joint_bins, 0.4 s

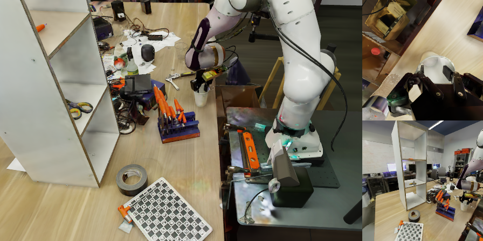R joints -34 33 -12 -130 21 162 -14, 346 -388 91, -1 0 -100, 77 64 -1, 49. Camera 356 726 943, 7 -71 -70, -100 -9 0

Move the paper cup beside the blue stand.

142 89 110 116 105 102 145 155
